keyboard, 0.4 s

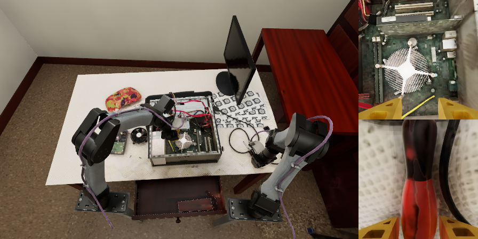R 418 984 334, 0 100 -1, 92 1 40, 30. L -7 825 423, 52 85 1, 0 1 -100, 26. Camera 1003, 0 85 52, 100 0 0

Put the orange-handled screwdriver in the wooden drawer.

R> x18 L> a11 r6 s2
